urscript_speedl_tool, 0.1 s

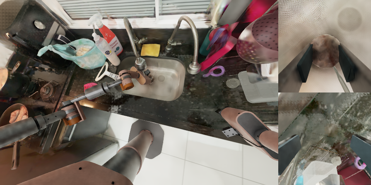R 276 495 -4, 6 96 26, -62 -17 77, 78. L -69 709 310, 37 89 27, 60 -1 -80, 36. Camera 752, -20 95 25, 98 20 0

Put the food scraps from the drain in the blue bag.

speedl(in_tool([0.000, 0.000, 0.000, 0.00, 0.00, 0.00]), a=5) # right
rq_move(0) # right
speedl(in_tool([0.019, -0.001, -0.035, 0.00, 0.00, 0.00]), a=5) # left
rq_move(174) # left
